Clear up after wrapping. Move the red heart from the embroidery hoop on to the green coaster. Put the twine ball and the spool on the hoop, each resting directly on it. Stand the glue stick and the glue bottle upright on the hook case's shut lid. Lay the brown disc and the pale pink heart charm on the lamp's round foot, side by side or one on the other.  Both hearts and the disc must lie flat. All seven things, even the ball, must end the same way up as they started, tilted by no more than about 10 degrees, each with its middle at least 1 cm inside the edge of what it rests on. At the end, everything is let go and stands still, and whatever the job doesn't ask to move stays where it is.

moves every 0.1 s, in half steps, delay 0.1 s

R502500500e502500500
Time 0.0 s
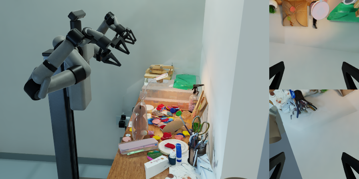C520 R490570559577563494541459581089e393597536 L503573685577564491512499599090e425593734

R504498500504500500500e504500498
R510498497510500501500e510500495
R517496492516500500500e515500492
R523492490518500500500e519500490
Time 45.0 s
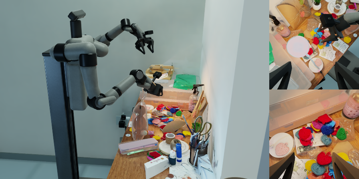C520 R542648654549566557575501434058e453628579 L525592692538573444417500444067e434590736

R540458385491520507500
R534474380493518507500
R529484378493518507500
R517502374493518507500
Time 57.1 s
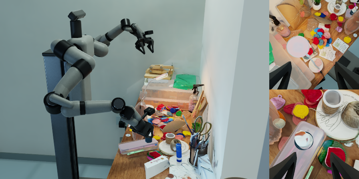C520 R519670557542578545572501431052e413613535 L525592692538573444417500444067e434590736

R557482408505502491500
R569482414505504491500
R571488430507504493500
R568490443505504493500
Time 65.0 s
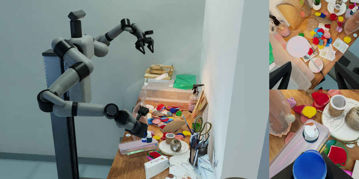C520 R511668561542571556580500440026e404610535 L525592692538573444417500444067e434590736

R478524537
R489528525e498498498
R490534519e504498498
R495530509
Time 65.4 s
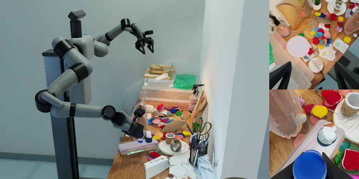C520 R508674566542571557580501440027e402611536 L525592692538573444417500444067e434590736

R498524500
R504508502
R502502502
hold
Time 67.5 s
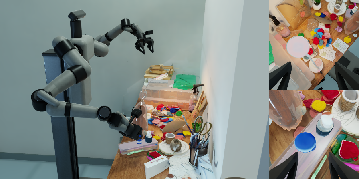C520 R504669558543571556580499440047e398610536 L525592692538573444417500444067e434590736

R509490455500506502500
R527498433500510504500
R546496419498512502500
R563500411498516500500e559498484
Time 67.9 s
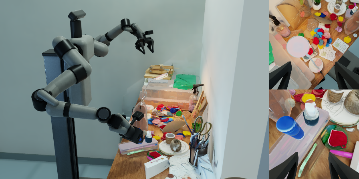C520 R509670545545572552575501434047e401610535 L525592692538573444417500444067e434590736

R573504408498520500500e569498485
R581504409498526500500
R585500415496528498500
R582498423496528498500
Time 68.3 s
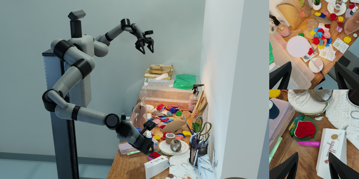C520 R522673528552574544563501423047e415609533 L525592692538573444417500444067e434590736

R577500430498526500500
R568500441498524500500
R563498449498522498500
R552500460498518498500
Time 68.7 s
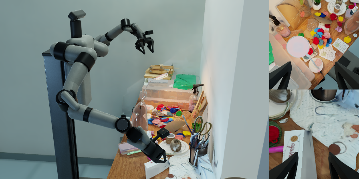C520 R535675514558575532549500413047e429609534 L525592692538573444417500444067e434590736

R545504467500516500500
R534504476500510502500
R528504483500508500500
R517500494
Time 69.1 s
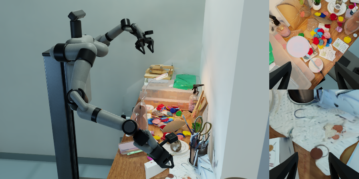C520 R541677508560576526540500408047e437609537 L525592692538573444417500444067e434590736

R506500503
hold
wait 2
R502516500
R500532500
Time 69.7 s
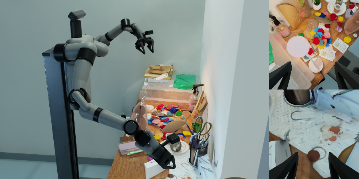C520 R542677508561575526540499408047e440610538 L525592692538573444417500444067e434590736

R500546504
R503548508
R505538508
R507530505
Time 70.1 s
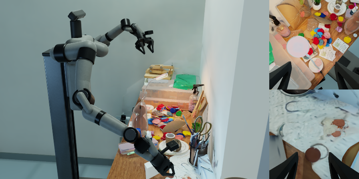C520 R541687508560576526539500408047e444611541 L525592692538573444417500444067e434590736

R506522503
R505514506
R507504505
R502500504
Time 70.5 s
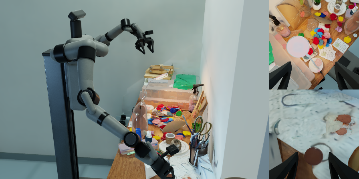C520 R542691508560576526540499408047e448611543 L525592692538573444417500444067e434590736

hold
hold
hold
R500498502502500502495
R500500500502500502495
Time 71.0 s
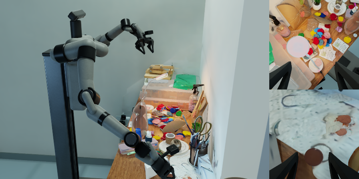C520 R542691508560576526540500408046e449611544 L525592692538573444417500444067e434590736

R500500500500500500491
R500500502500500500491
R502500498500500500491
R498504498500500502491
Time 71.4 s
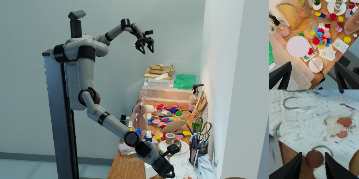C520 R542691508560575526540500408031e449611544 L525592692538573444417500444067e434590736

R498502500500500500491
R498502502500500500491
R500500498500500500491
R498500498500500500495
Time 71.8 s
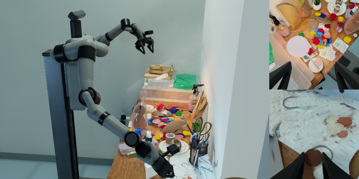C520 R543691509560575527540500408027e449611544 L525592692538573444417500444067e434590736

R500486498500500500495
R500472500500500500495
R501460506498498500505
R499460514498496500500
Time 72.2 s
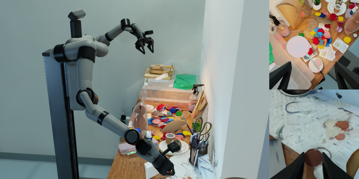C520 R543685509560575527541500409027e445611542 L525592692538573444417500444067e434590736

R499468524500494500500
R499474528500492500500
R498488516
R496498504
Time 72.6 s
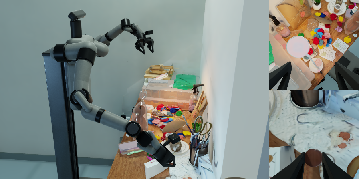C520 R544679514560575530545500410027e440611539 L525592692538573444417500444067e434590736

R496504500
R498504502
hold
hold
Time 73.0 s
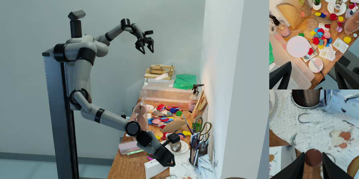C520 R544680514559575530545500410027e439610538 L525592692538573444417500444067e434590736

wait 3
R504488516500498498500
R505478532500494498500
R507468550500490498500
R506466558500488500500
R511460581502484500500
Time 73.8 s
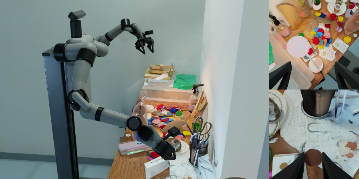C520 R546673524559574534550500414027e437610537 L525592692538573444417500444067e434590736

R514456593502484498500
R517452607500482496500
R516452611500484498500
R516452615502486498500
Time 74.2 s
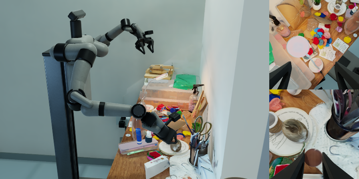C520 R548665546554573541560500420027e436610537 L525592692538573444417500444067e434590736

R520448615502488498500
R523440618502490496500
R521440620502490496500
R517446621502492496500
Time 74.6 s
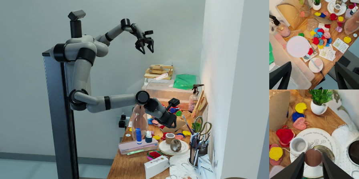C520 R551655570551572546566501425027e440611540 L525592692538573444417500444067e434590736

R515448621500492496500
R511448624500492496500e543504530
R509446624502494496500
R503448622502496496500
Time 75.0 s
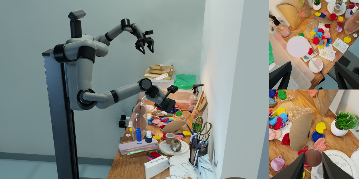C520 R552648595549572549570501428027e448613546 L525592692538573444417500444067e434590736

R495452627502494496500
R488460630502492496500
R487464626502494496500
R481478627504494496500
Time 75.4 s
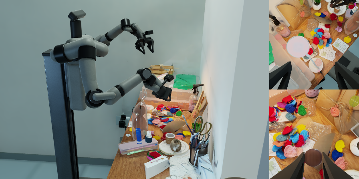C520 R548642621547572551573501432027e455617557 L525592692538573444417500444067e434590736

R475486629503492494500
R468506620504492496500
R465522610506492497500
R462546599504494498500
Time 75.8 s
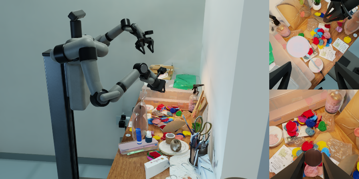C520 R542641646546569556578499437027e458621569 L525592692538573444417500444067e434590736

R462558595506494497500
R457570589506492497500
R458580579506492495500
R459582569506492497500
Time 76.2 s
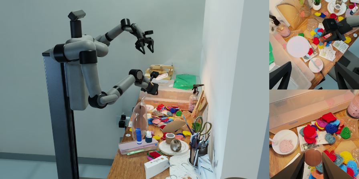C520 R533655665545565561581499442027e454627577 L525592692538573444417500444067e434590736

R462580560504494498500
R471572549504494496500
R471566547506494497500
R476560537504496500500
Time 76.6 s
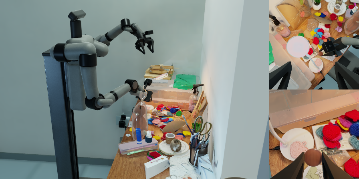C520 R525671676543562565584499446027e449631582 L525592692538573444417500444067e434590736

R478554535502496500500
R485542530502496498500
R489534525502496498500
R494526519
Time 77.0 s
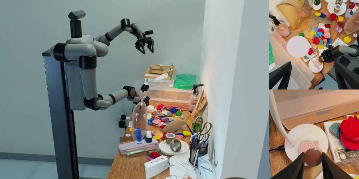C520 R521680681541561567585499448027e447632586 L525592692538573444417500444067e434590736

R496520517
R504514516
R508512517
R509506511
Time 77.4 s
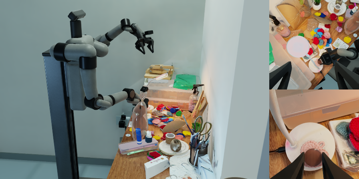C520 R521684684541561568586499449027e447632588 L525592692538573444417500444067e434590736

R506502503
R502500500
R502502500
hold
R502502498
R502502500
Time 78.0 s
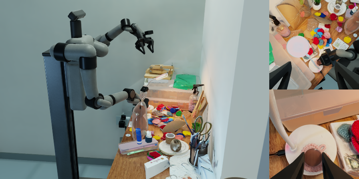C520 R521684685541561568586499449027e448632589 L525592692538573444417500444067e434590736

hold
hold
hold
hold
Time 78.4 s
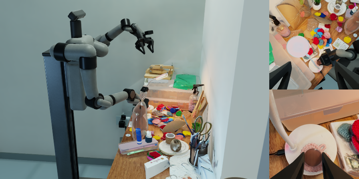C520 R521684685541561568586499449027e448632589 L525592692538573444417500444067e434590736

hold
R500500500502500500514
R500502500502500500514
R500502498500500500510
hold
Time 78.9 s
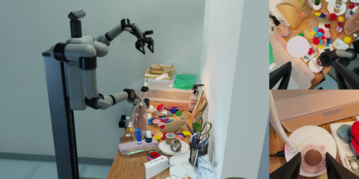C520 R522684685541560568586500449039e448632589 L525592692538573444417500444067e434590736

R500494498
R500486498
R499474490
R498466482
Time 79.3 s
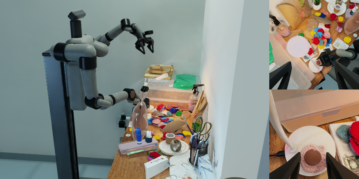C520 R522681685541560568586500448039e447632588 L525592692538573444417500444067e434590736

R499464470
R498462462
R498464460
R498466462
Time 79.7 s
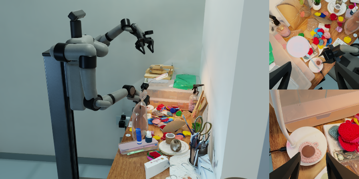C520 R521674678541560568586500448039e446632582 L525592692538573444417500444067e434590736

R499472468
R503476472
R500488484
R501494492
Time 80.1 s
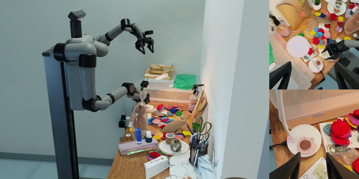C520 R521669674541560568586499448039e446631578 L525592692538573444417500444067e434590736

R500496498
hold
hold
hold
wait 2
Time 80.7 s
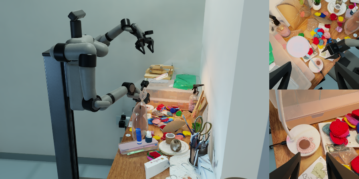C520 R521669673541560568586499449039e446631577 L525592692538573444417500444067e434590736

hold
hold
hold
hold
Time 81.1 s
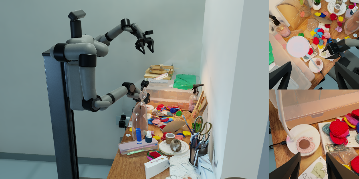C520 R521669673541560568586499449039e446631577 L525592692538573444417500444067e434590736

hold
hold
hold
hold
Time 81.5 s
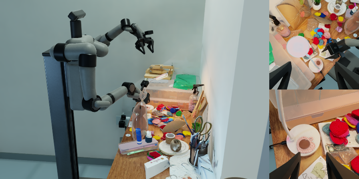C520 R521669673541560568586499449039e446631577 L525592692538573444417500444067e434590736

hold
hold
hold
hold
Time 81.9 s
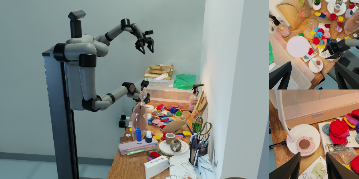C520 R521669673541560568586499449039e446631577 L525592692538573444417500444067e434590736

done
